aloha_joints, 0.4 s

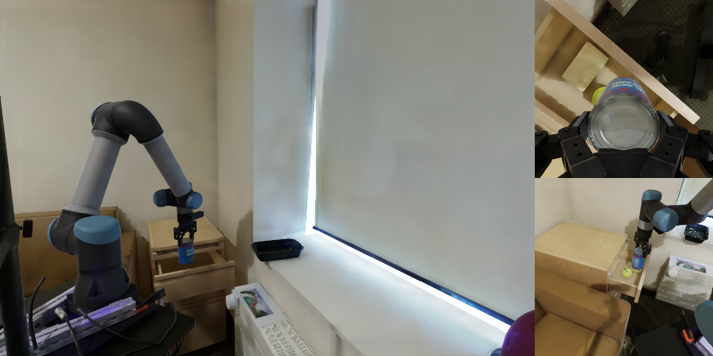R joints -182 -67 125 -148 -90 85, 481 119 45, 0 0 -100, -100 -5 0, 71. Camera -458 -813 531, 88 45 -13, 46 -89 1
[-3.172, -1.172, 2.175, -2.577, -1.569, 1.487, 0.83]

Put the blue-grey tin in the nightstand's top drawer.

[-3.059, -1.130, 2.251, -2.688, -1.566, 1.601, 0.36]
